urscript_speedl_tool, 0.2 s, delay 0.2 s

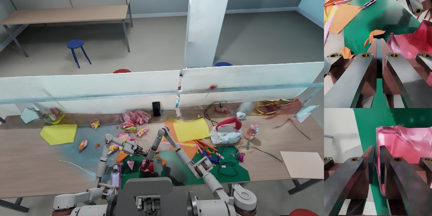R -148 1203 464, -39 82 -41, 18 51 84, 6. L -143 1209 561, 83 52 -19, -24 3 -97, 0. Camera 1306, -2 76 65, 100 2 0

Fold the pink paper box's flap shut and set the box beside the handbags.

speedl(in_tool([0.000, 0.000, 0.000, 0.00, 0.00, 0.00]), a=5) # right
rq_move(243) # right
speedl(in_tool([0.016, 0.058, 0.000, 0.00, 0.00, 0.00]), a=5) # left
rq_move(255) # left
